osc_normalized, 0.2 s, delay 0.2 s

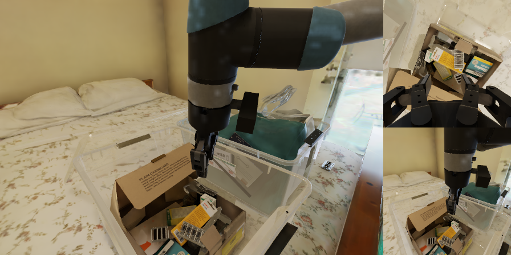R 419 520 323, 16 -12 -98, -47 86 -18, 47. Camera 187 765 561, 68 -60 -42, -67 -74 -1

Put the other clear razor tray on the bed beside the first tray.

[-0.010, 0.006, -0.203, -0.017, 0.012, -0.006, -0.10]
